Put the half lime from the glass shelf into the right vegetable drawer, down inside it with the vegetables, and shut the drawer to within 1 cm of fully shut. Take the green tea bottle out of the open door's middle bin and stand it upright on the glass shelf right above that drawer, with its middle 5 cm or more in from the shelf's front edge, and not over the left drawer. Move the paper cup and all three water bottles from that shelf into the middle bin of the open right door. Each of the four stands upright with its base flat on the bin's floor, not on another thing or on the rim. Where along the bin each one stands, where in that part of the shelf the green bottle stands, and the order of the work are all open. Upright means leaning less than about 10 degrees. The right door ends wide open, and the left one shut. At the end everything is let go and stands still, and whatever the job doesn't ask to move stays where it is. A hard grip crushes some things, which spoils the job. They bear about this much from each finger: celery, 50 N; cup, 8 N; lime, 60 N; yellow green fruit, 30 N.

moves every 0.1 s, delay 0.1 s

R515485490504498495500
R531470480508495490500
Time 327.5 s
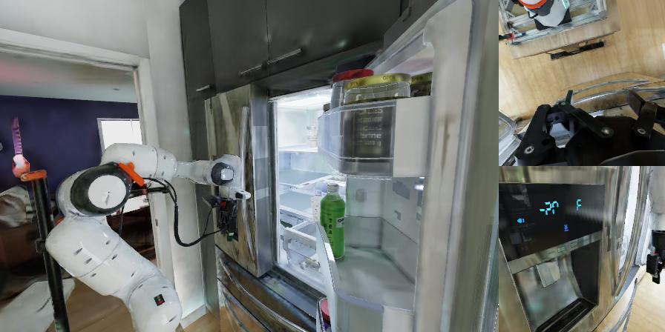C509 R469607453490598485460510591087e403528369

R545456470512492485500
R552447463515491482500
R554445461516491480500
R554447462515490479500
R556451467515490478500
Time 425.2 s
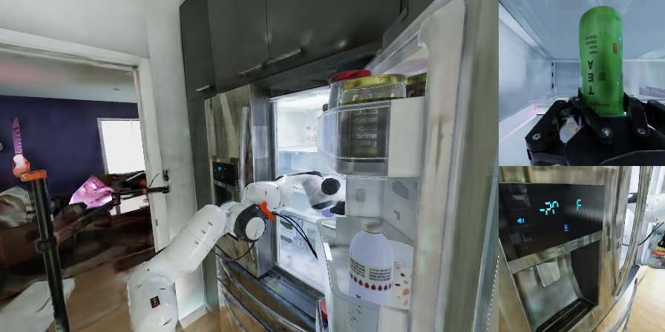C509 R634584504568536564432499573057e487569419

R500503499
R500503499499500500518
R500503499499500500518
R500503499499500500518
R500503499499500501513
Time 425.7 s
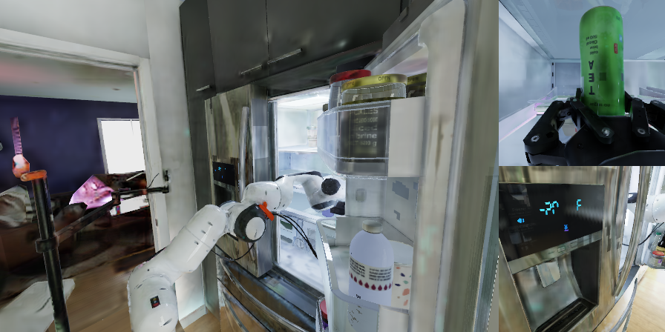C509 R634584504568536564432500573072e487569419

R499503500
R499503501
R498503501
R498503501
R498503501
R498503501
R498502501
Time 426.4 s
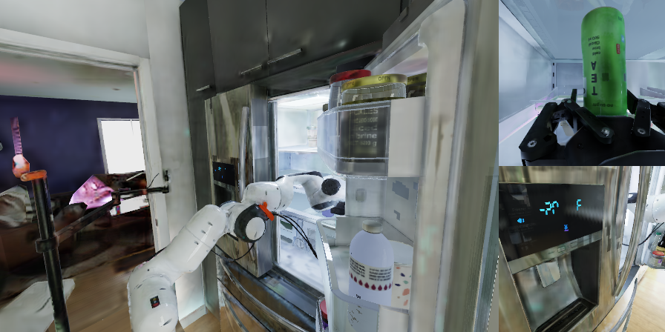C509 R634584503568537564432500573075e487569419

hold
R489499491
R479497482
R470493473
R462489468
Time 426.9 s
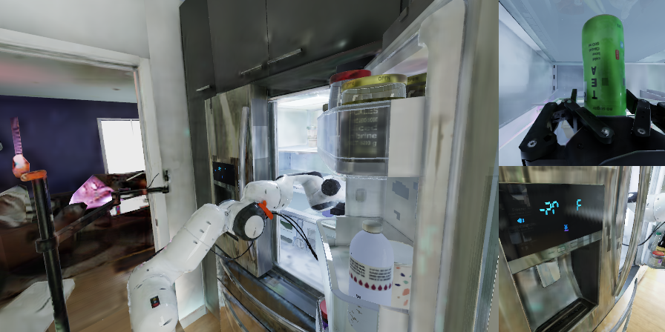C509 R633585501568537563432500574075e484564417

R452490469500498500500
R444492473499496500500
R450496481499496500500
R448500494498494500500
R447503504497493500500
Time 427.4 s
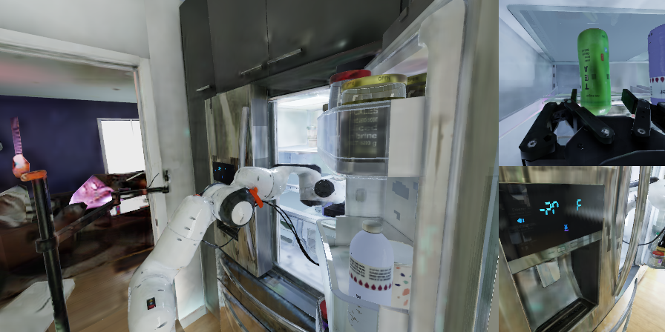C509 R620582494566537566430498571075e476550409

R450504510498492500500
R451504517498491500500
R455503520498490499500
R459503521499490499500
R470501515500492499500
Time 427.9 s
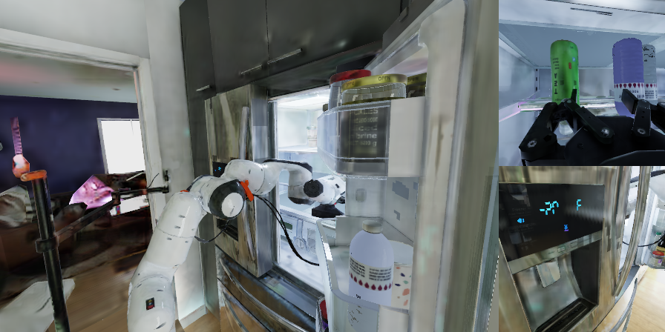C509 R605585501558539571423499563075e470543407

R477499514500493499500
R482498514500494499500
R485497515500494499500
R486497514500494499500
R488497513500495498500
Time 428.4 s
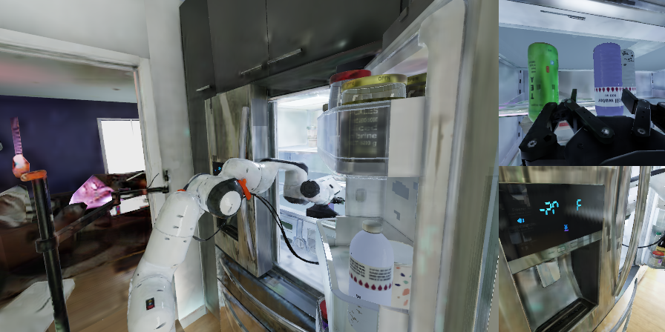C509 R599587507552540575418498558075e468542407

R490497511500496498500
R491497511500496498500
R492498511500496498500
R493498511499497498500
R494498509499497498500
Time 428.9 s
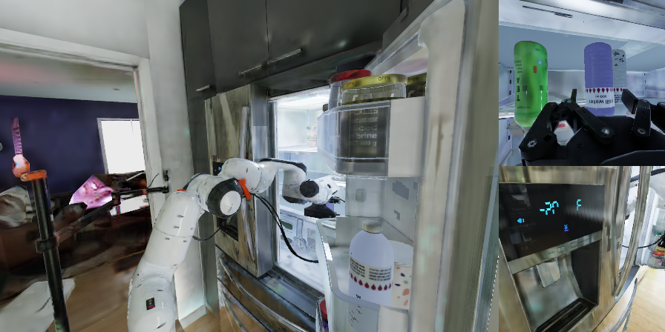C509 R596587511550540577416498555075e468542407

R496498507500498498500
R498498505
R499498503
R499497503
R499497503
R500497502
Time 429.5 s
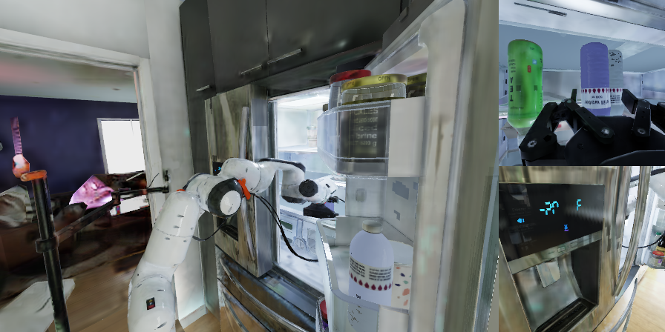C509 R595587512549540578416499554075e468542407

R501497501
R502497499
R503498499
R503498499
R502498500
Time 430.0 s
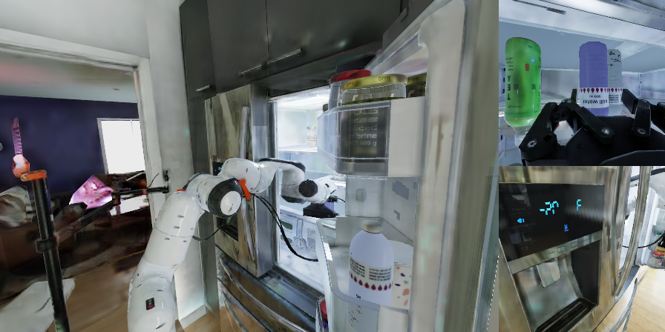C509 R595587512548540578415500553075e468542407

R501498501
R501499501
hold
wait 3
R507501509499493500500
R513501519499486500500
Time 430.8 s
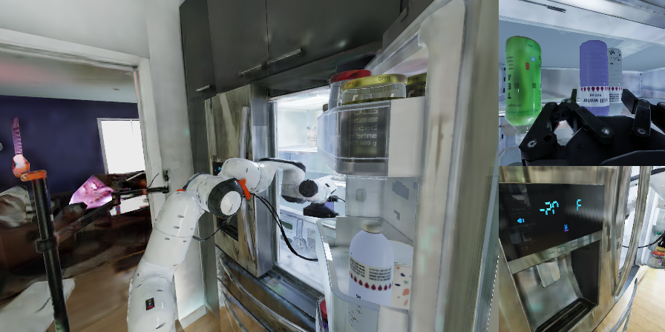C509 R595586512548539578415499553075e469543407

R518501526499480500500
R523504527499480500500
R521505521499485501500
R518506521499489502500
R512505522499492503500
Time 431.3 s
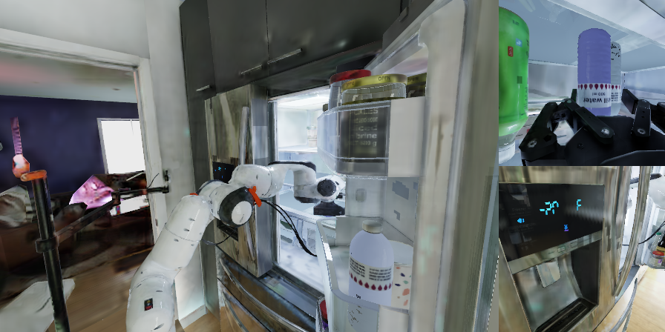C509 R600586520532538587406502533075e477551409

R509503522499494503500
R506503518498496503500
R504504517498497502500
R502505516497498502500
R501505515497498503500
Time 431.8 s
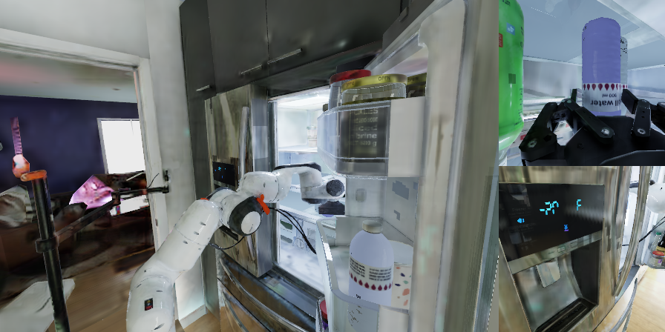C509 R604585525527536589404502529075e483558412

R500506514497499503500
R500506514497499503500
R499506512496499503500
R498506509496499503500
R498506506496499503500
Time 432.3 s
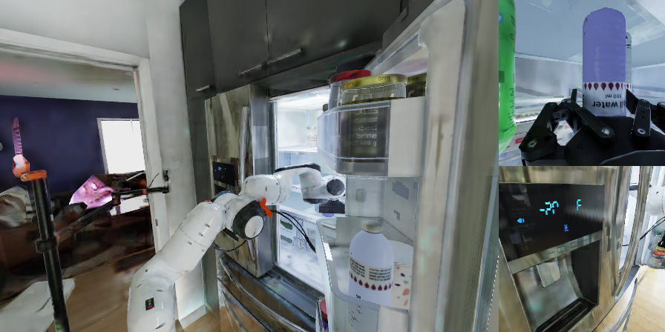C509 R605585529527536589404501528075e484562414

R497507504496499503500
R497507503496499503500
R496507503496500503500
R497506503497500503500
R497504503
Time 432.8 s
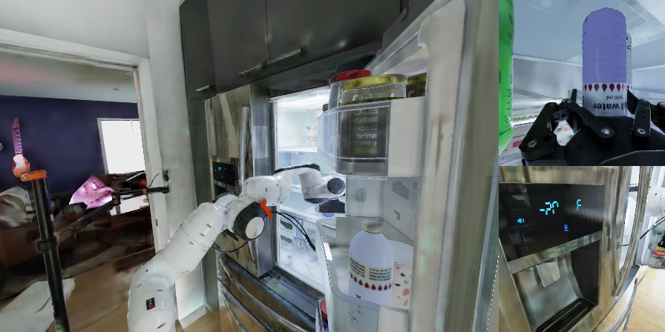C509 R604586529526538589404501528075e485563415

R498502501
hold
hold
R500500499500500500460
R500500499500500500460
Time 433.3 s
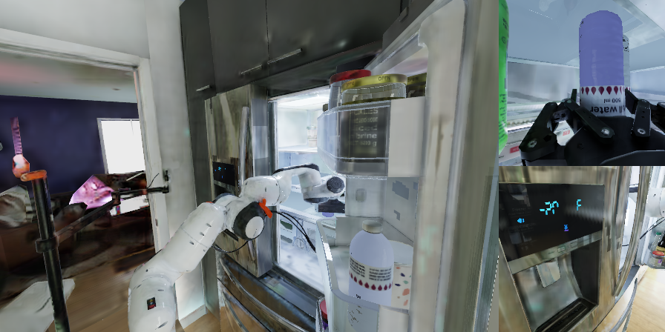C509 R604587530525540588404500528074e485564416

R500500500500500500460
R500500500500500500460
R500500500500500500460
R500500500500500500460
R500500500500500500460
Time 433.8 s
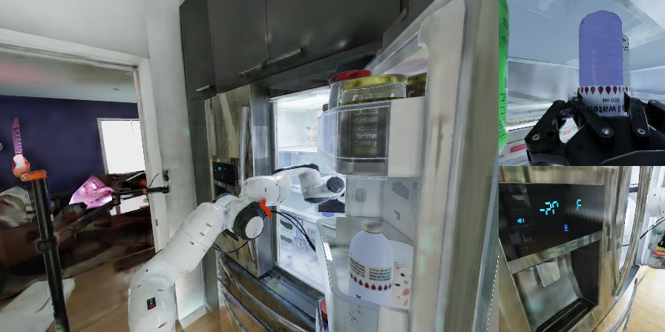C509 R604587530525540588404500528059e485564416

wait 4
R500493500
R500485500
R500485500
R500485500
R500485500
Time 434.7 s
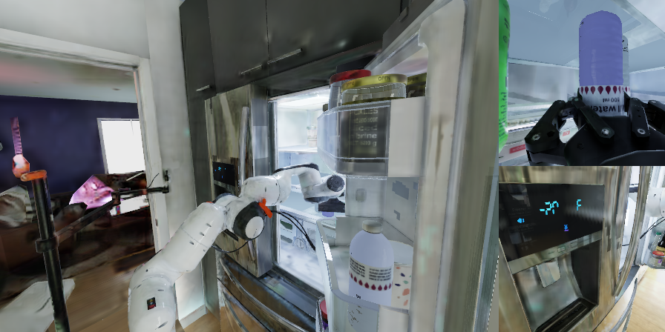C509 R604587530525541588404499528059e485564416

R501485501
R501485501
R500485501
R500487501
R500490501
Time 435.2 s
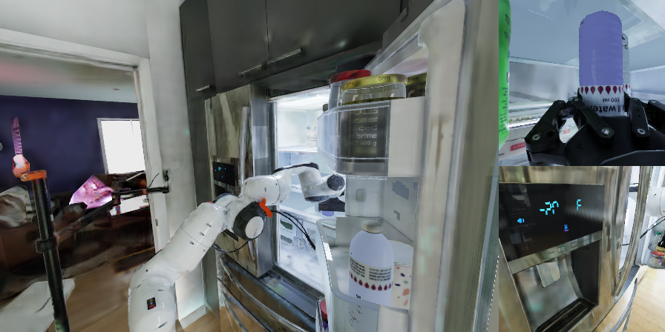C509 R604585530525541588404500528059e485564416

R499494501
R499497501
hold
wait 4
R494499486500503500490
R488497472500505500490
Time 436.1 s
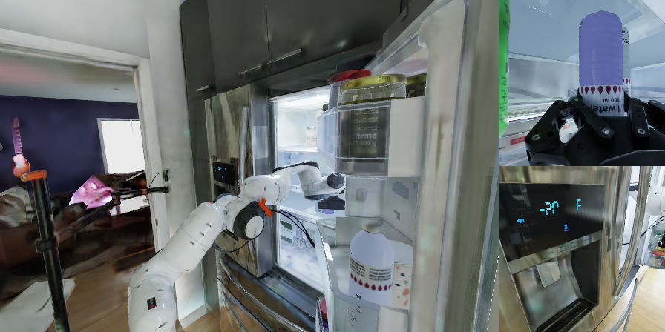C509 R604583530525540588404499528059e484562415

R485497465499506500490
R478496455497507499490
R473496449496507499490
R471498451496506498490
R466497450495506498490
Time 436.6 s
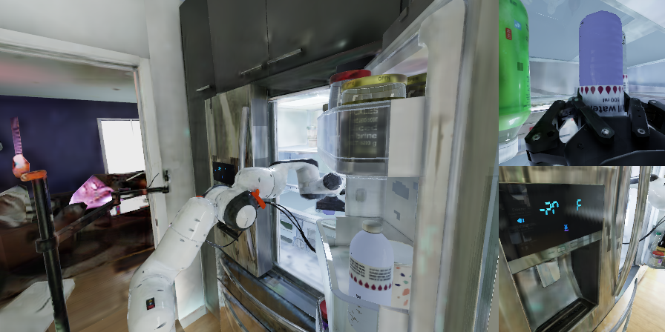C509 R602580519533539586407497537059e477551410

R463497450495506498490
R463496452495506498490
R460493453496505498490
R459491453496505498490
R458489454496505498490
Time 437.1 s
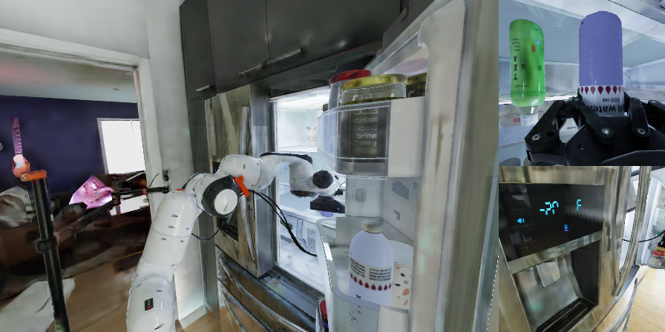C509 R593576504539541583410496544059e464538402

R457487455497505497490
R456484456497504497490
R456483456497504497490
R465489466496503497490
R466489466497503497490
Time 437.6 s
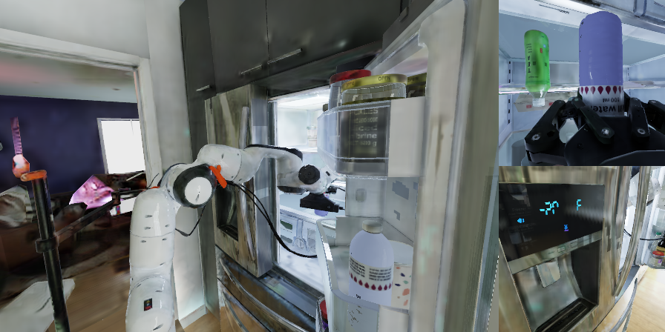C509 R582569492543541580413497549059e450530394

R465488466497503497490
R464486463498504498490
R470488469498503498490
R468486468498504498490
R467485467498504498490
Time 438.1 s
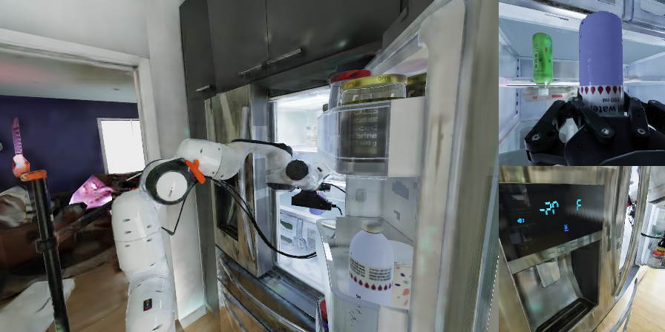C509 R574563483546541579414498551059e438526389

R464483464498505498490
R471488470497504498490
R470487467497504497490
R470487464496504497490
R469486460496505496490
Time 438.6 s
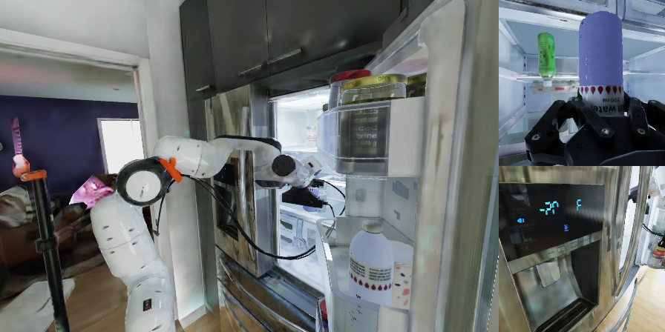C509 R564556473550539578416498555059e424525382

R475489467496504497490
R474488466496505495490
R474488464496505494490
R473486459496506493490
R478490466496505494490
